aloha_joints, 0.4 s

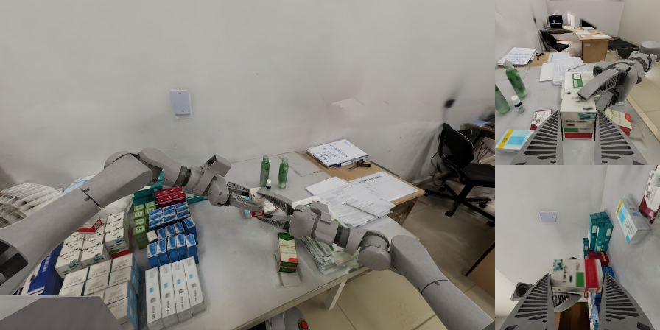R joints -84 -29 -4 -84 107 -59 15, 269 -32 162, 49 87 0, 0 0 -100, 94. L joints 59 46 30 -107 -28 35 -53, 278 -12 171, 21 -83 -52, -97 -25 0, 60. Base. Camera -237 25 613, 86 -2 -51, -1 -100 2
[1.028, 0.798, 0.516, -1.867, -0.482, 0.617, -0.919, 0.50, -1.474, -0.513, -0.076, -1.466, 1.867, -1.029, 0.256, 0.78, 0.000, 0.000, 0.000]

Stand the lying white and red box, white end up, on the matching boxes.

[1.028, 0.797, 0.516, -1.866, -0.480, 0.617, -0.921, 0.47, -1.474, -0.518, -0.080, -1.468, 1.876, -1.021, 0.257, 1.00, 0.000, 0.000, 0.000]
